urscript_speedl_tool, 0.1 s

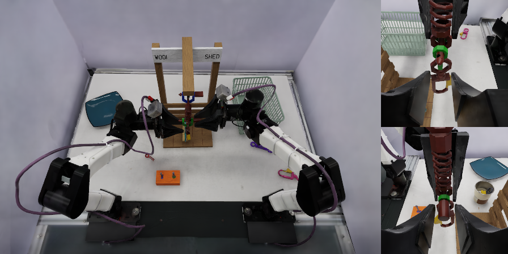R 33 667 426, -100 1 -4, -3 3 100, 28. L -30 706 423, 100 -2 6, 6 -4 -100, 29. Camera 956, 1 86 51, 100 -1 0

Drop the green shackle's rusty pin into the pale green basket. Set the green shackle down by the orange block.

speedl(in_tool([0.000, 0.000, 0.000, 0.00, 0.00, 0.00]), a=5) # right
rq_move(168) # right
speedl(in_tool([0.000, 0.000, 0.000, 0.00, 0.00, 0.00]), a=5) # left
rq_move(161) # left
